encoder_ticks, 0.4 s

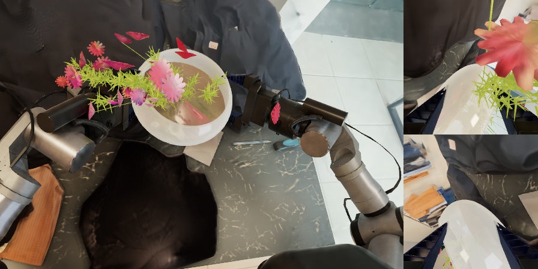R joints -44 -58 28 -95 -82 37 6, 562 -127 162, 67 57 -48, -58 -1 -81, 88. L joints -42 53 -25 -99 68 42 -17, 562 105 164, 68 -56 -48, 59 1 81, 87. Camera 161 196 851, 35 -31 -88, -12 -95 29
1542,1392,2363,963,1120,2472,2117,88,1567,2654,1768,920,2822,2523,1852,87

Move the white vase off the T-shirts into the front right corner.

1665,1309,2278,881,1056,2450,2092,85,1548,2592,1739,853,2715,2550,1760,84
